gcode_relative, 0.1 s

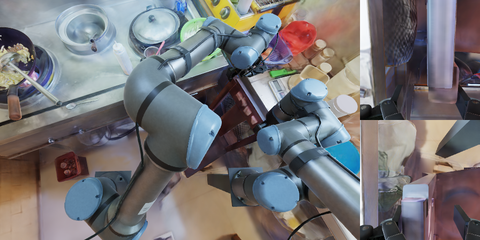R 245 -388 78, -12 -5 -99, -37 93 0, 65. L 529 -301 81, 0 0 -100, -38 93 0, 65. Camera 68 12 765, 32 -2 -95, -3 -100 2

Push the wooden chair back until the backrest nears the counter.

T1 G91 G1 X-0.5 Y-0.1 Z-0.3 A0.0 B0.0 C0.0 S64.3
T2 G91 G1 X0.3 Y-1.1 Z0.2 A-0.1 B0.0 C-0.3 S64.2
